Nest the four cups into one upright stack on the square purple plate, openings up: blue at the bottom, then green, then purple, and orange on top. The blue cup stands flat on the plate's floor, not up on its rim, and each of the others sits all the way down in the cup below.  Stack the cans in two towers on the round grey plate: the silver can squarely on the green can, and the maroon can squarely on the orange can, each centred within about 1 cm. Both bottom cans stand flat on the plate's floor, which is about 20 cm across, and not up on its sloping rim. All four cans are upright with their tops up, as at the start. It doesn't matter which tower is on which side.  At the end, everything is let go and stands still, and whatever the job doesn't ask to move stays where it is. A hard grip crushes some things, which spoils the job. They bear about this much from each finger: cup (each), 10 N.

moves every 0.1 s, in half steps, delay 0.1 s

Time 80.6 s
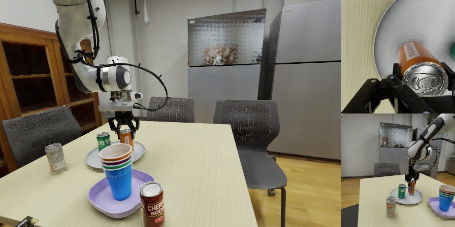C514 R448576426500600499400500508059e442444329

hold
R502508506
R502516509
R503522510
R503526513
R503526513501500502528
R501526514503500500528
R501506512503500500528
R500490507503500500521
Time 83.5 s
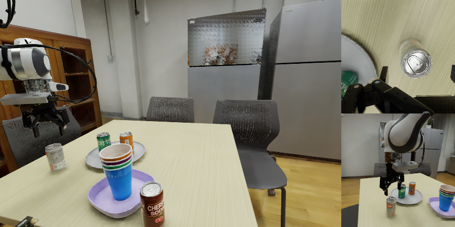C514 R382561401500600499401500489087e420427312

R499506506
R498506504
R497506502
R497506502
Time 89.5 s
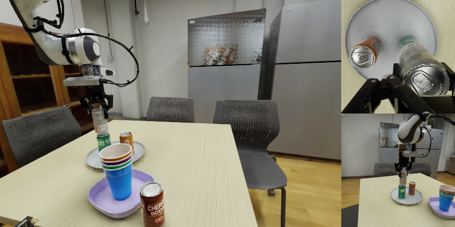C514 R422550425502600500401502510059e430432318

R499504511
R497504510
R495502504
R493500500
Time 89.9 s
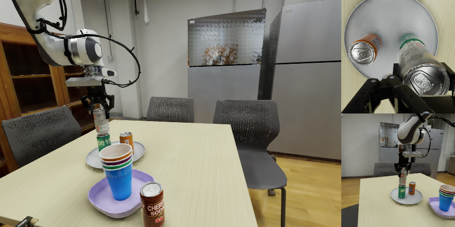C514 R422551427501600500400501508059e431433320

R493498498
R496496495
R498496494
R500498493
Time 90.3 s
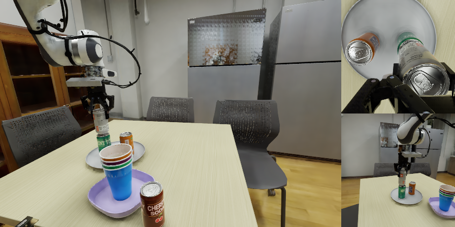C514 R421551428499600500400499508059e431434320

R501498494
R501498494
R502498496
R502496496
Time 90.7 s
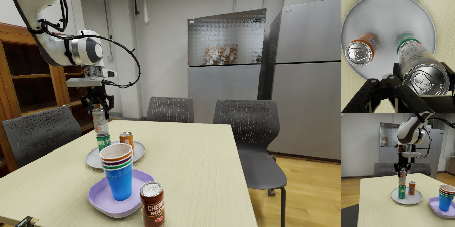C514 R421551427499600500400499508059e431433320

R500496497
R500496497
R500496497
R500496497
R500496497
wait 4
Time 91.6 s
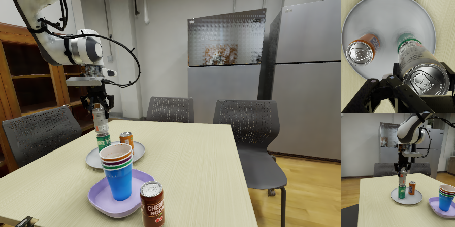C514 R421551427500600500400500508059e431433320

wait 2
R501512502
R502522506
R502522506500500500528
R502522509502500499528
R502506506502500499528
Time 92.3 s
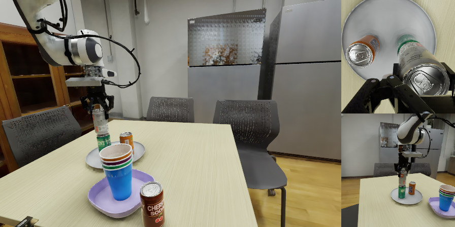C514 R421551427500600499400500508062e431433320

R502492503502500499521
R503454500502500499512
R504418499
R515404483500504500500
